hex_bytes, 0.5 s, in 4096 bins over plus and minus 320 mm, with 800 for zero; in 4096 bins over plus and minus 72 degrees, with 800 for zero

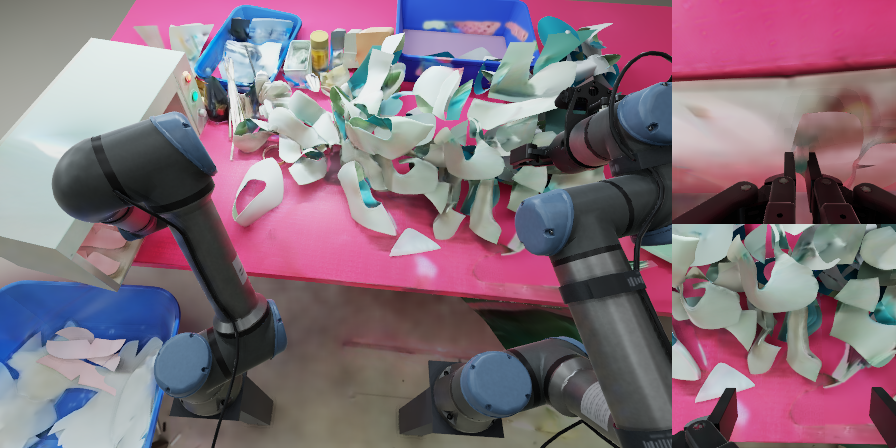R 405 597 494, 4 88 47, 100 0 -8, 87. L -580 964 692, -67 71 20, -29 0 -96, 9. Camera 1012, 1 86 51, 100 -1 0

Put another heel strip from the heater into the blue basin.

8008008008008008000028678244D87D58BE7C4FF5
